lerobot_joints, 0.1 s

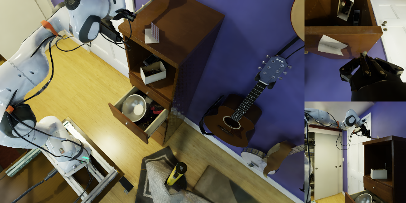R joints -9 -18 12 -105 4 137 0, 622 60 656, 76 5 -65, -6 100 0, 10. Camera 116 -532 1284, 33 31 -89, 68 -73 0
{"j1.pos": -8.5, "j2.pos": -18.0, "j3.pos": 11.8, "j4.pos": -105.5, "j5.pos": 4.3, "j6.pos": 137.0, "j7.pos": 0.3, "grip.pos": 11}

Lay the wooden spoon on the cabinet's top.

{"j1.pos": -8.6, "j2.pos": -19.0, "j3.pos": 12.2, "j4.pos": -109.3, "j5.pos": 4.0, "j6.pos": 140.0, "j7.pos": 0.7, "grip.pos": 0}
